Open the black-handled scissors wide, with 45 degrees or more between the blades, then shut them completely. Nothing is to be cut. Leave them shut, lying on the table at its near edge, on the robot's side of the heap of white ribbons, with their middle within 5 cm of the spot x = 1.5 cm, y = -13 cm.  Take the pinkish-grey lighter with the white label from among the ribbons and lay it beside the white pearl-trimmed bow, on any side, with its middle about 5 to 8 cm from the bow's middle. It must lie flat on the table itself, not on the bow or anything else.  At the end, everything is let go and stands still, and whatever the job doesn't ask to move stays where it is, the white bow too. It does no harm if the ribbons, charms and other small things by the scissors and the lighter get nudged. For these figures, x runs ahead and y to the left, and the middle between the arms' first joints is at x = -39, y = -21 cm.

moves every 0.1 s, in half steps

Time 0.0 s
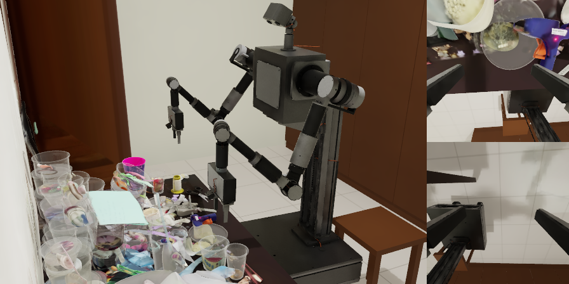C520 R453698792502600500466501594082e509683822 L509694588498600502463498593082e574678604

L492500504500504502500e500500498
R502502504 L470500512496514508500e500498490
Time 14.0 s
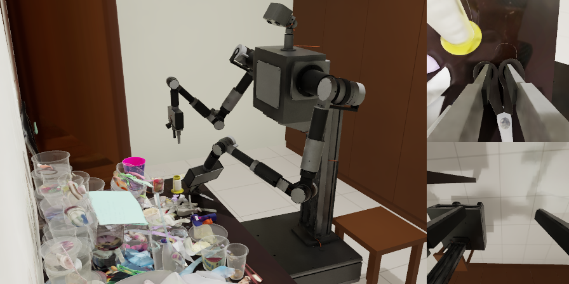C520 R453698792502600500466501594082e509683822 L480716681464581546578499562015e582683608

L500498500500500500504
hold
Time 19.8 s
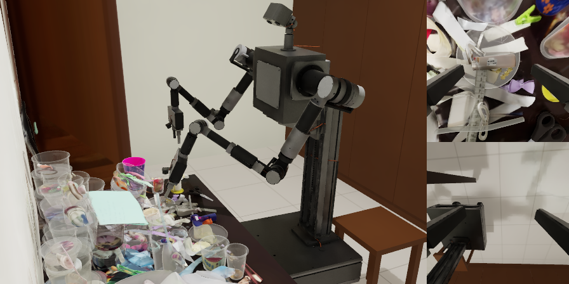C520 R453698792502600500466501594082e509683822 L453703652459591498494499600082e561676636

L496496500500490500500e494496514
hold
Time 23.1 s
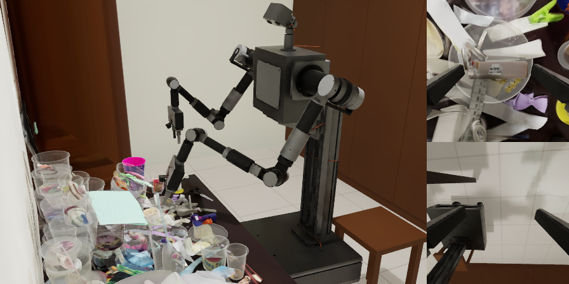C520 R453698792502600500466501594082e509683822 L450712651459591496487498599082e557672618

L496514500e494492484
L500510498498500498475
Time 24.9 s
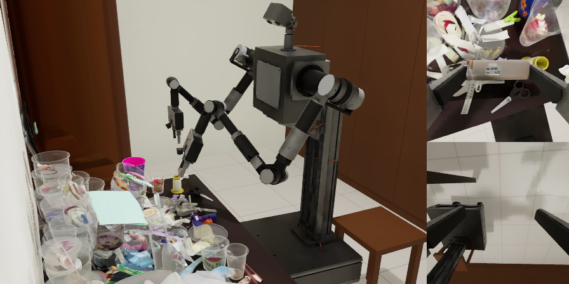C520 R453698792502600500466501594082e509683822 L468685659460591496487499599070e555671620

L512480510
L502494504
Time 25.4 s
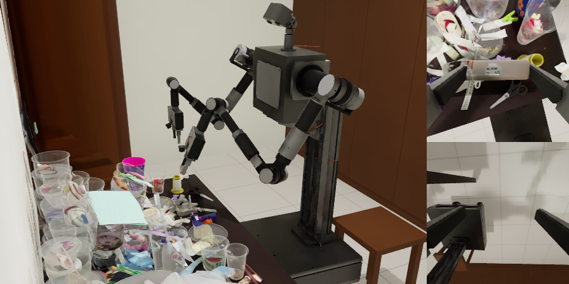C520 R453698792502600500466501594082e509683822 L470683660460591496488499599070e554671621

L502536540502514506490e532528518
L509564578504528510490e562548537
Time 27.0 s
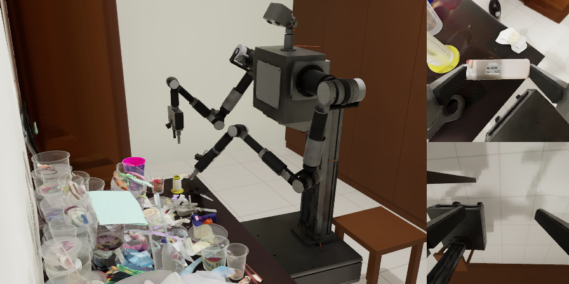C520 R453698792502600500466501594082e509683822 L479707703442578524537499593070e590689642

L492520496
L492522498
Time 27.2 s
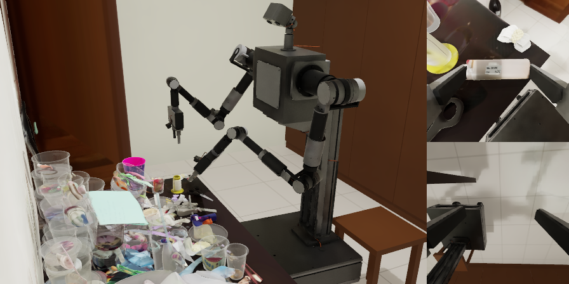C520 R453698792502600500466501594082e509683822 L478710702442578524537499593070e590689641

L492524498
L494522498500500500490e512502504
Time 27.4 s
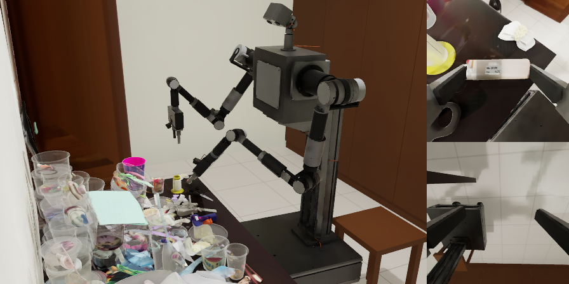C520 R453698792502600500466501594082e509683822 L477713702442578524537499593070e590690641

L498518498e514504508
L500516500
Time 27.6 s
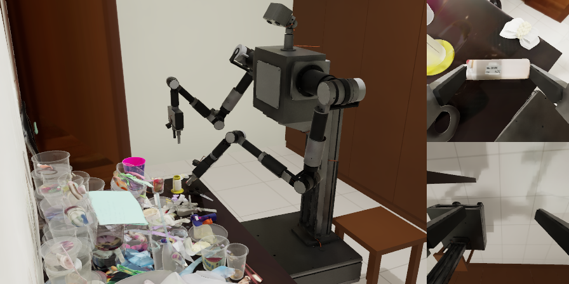C520 R453698792502600500466501594082e509683822 L476714702442578524537499593070e591690642

L500508500502500500514
hold
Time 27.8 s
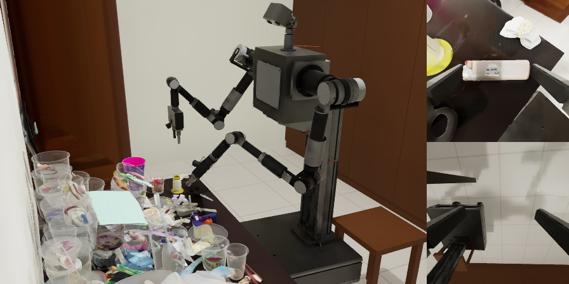C520 R453698792502600500466501594082e509683822 L476715702441577524537499593081e591690642

L500500500500500500494
L500500500500500500491
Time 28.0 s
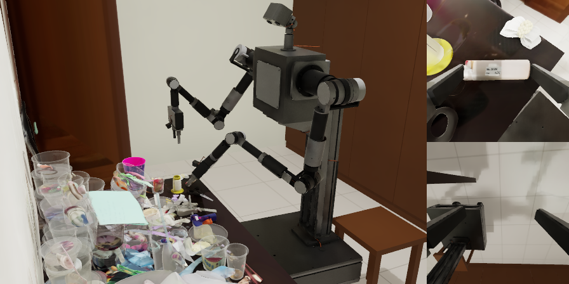C520 R453698792502600500466501594082e509683822 L476715702441577524537499593076e591690642

hold
hold
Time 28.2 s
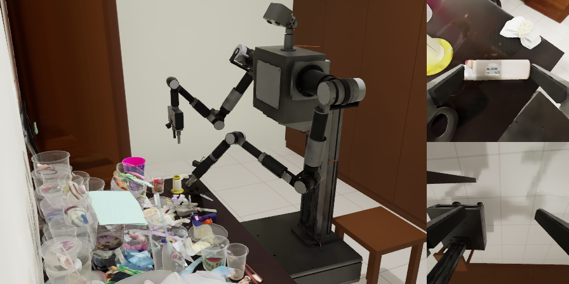C520 R453698792502600500466501594082e509683822 L476715702441577524537499593075e591690642

hold
hold
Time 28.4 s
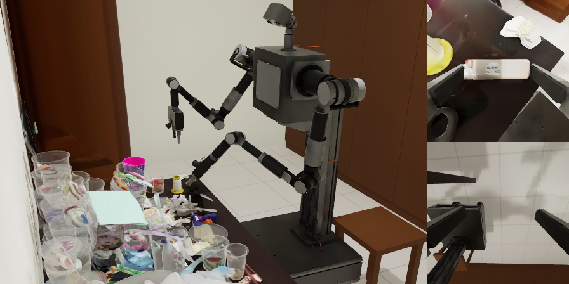C520 R453698792502600500466501594082e509683822 L476715702441577524537499593075e591690642

L500500500500500500508
L500500500500500500508
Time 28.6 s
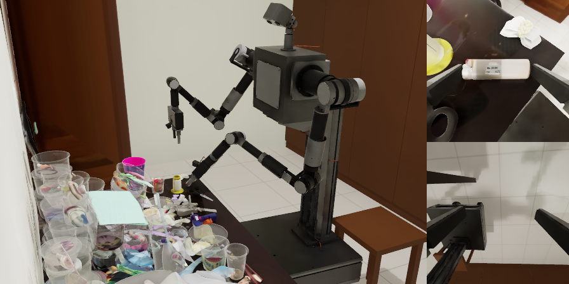C520 R453698792502600500466501594082e509683822 L476715702441577524537499593080e591690642

hold
hold
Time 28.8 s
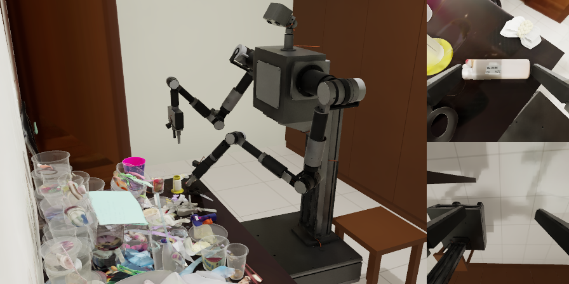C520 R453698792502600500466501594082e509683822 L476715702441577524537499593082e591690642

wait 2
L500484500
L500470500
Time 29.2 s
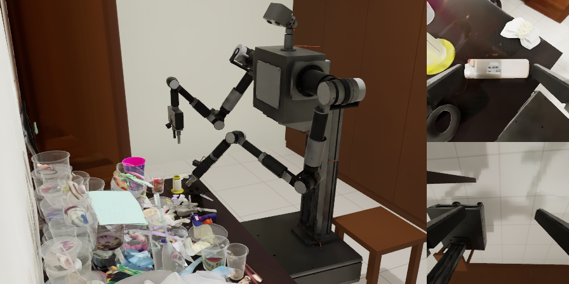C520 R453698792502600500466501594082e509683822 L476713701442577524537498593082e591690642

L504452498
L510438496
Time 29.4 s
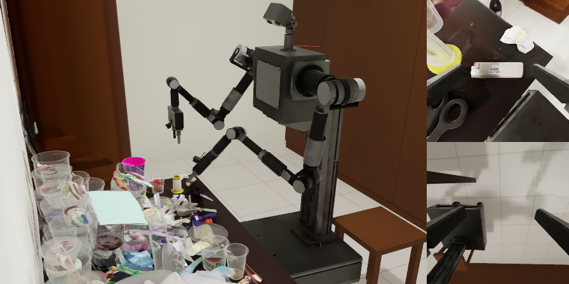C520 R453698792502600500466501594082e509683822 L477708701442578524536498593082e590689643

L514430496
L516426496
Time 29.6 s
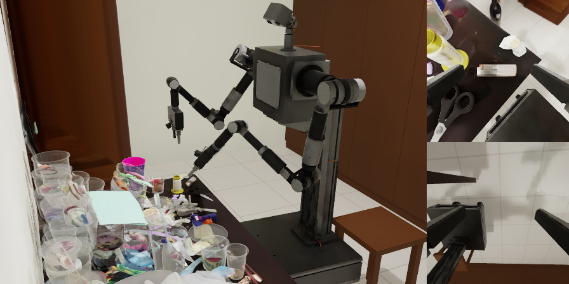C520 R453698792502600500466501594082e509683822 L479700700442578524536498593082e588689644

L512438498
L508452498
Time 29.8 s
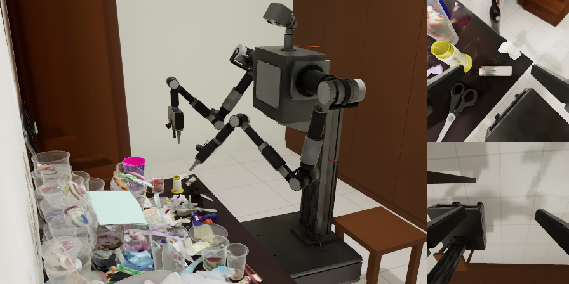C520 R453698792502600500466501594082e509683822 L481694700442578525537498593082e587688645

L504476498
L500494500
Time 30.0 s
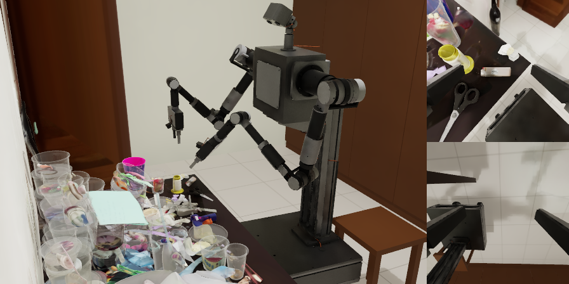C520 R453698792502600500466501594082e509683822 L481692700442577525537498593082e586688645

hold
hold
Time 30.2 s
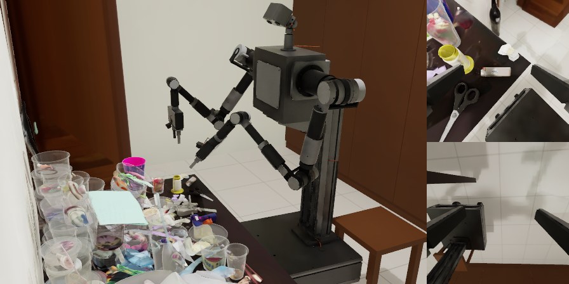C520 R453698792502600500466501594082e509683822 L481692700442577525537498593082e586688645

hold
hold
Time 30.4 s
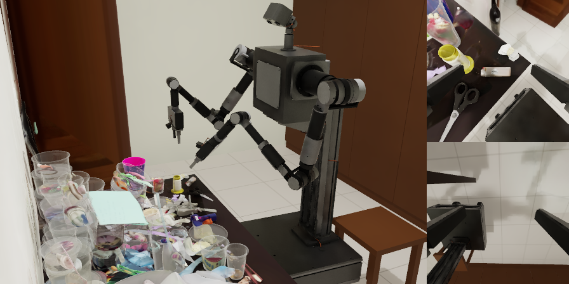C520 R453698792502600500466501594082e509683822 L481692700442577525537498593082e586688645

hold
hold
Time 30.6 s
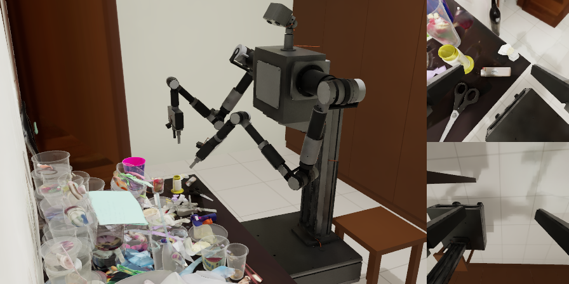C520 R453698792502600500466501594082e509683822 L481692700442577525537498593082e586688645

hold
hold
